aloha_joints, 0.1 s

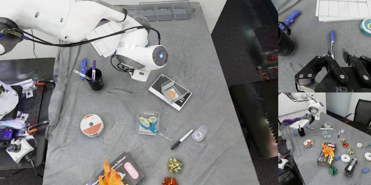R joints -3 46 8 -90 29 114 43, 603 159 99, -32 51 -80, 85 52 -1, 36. Camera 609 -408 894, 3 45 -89, 100 -7 0
[-0.045, 0.802, 0.131, -1.570, 0.509, 1.988, 0.758, 0.41]

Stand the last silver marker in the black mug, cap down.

[-0.026, 0.794, 0.121, -1.618, 0.515, 2.069, 0.776, 0.40]
